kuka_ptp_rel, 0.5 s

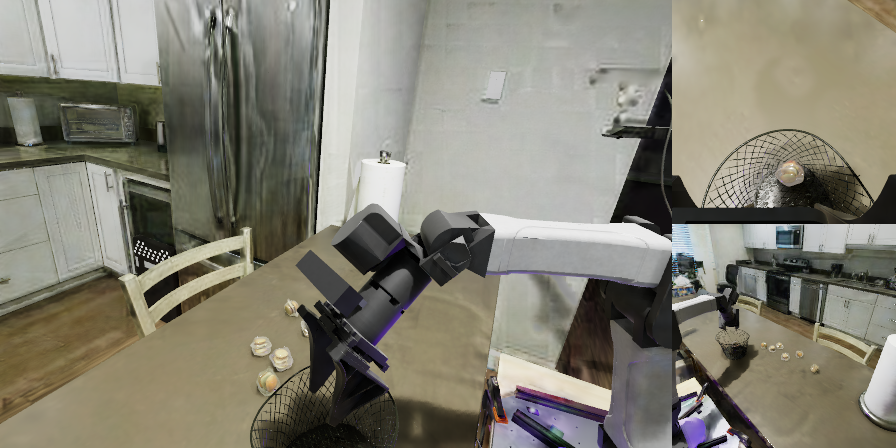R joints 24 106 104 -48 -24 -23, 399 237 144, 38 62 -69, 84 -54 -2, 51. Camera 254 533 499, 43 -83 -35, -88 -48 7

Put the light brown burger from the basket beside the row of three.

PTP_REL {A1 0.65, A2 1.44, A3 -12.06, A4 16.13, A5 0.18, A6 1.33}
GRIP(52.2)
